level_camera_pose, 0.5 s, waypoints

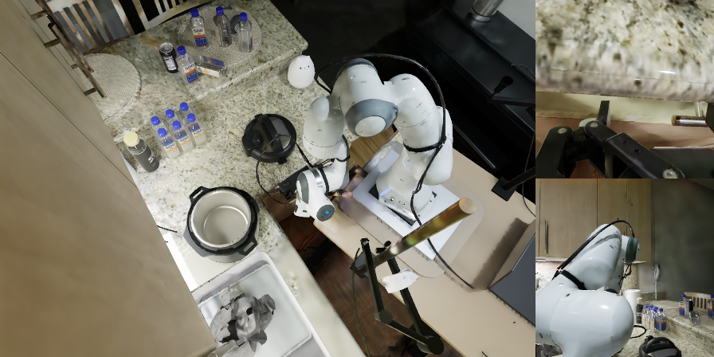R 99 1296 553, -27 70 66, 83 -17 53, 88. Camera 1454, 0 92 40, 100 0 0
R525824388473570566583483553088

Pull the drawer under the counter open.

R523831391474571566584483552087
